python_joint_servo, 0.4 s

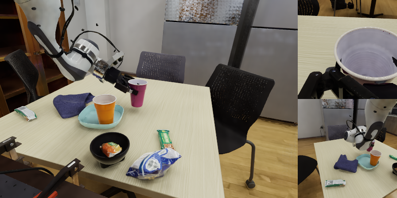R joints 32 66 -27 -82 -50 122 -48, 695 -71 112, 16 -89 -42, -98 -18 0, 80. Camera -2 -345 421, 86 28 -43, 33 -94 5
arm.servo_j([0.551, 1.147, -0.463, -1.438, -0.874, 2.122, -0.832])
arm.gripper.move(0.080)

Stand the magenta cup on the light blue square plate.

arm.servo_j([0.556, 1.125, -0.462, -1.460, -0.882, 2.119, -0.830])
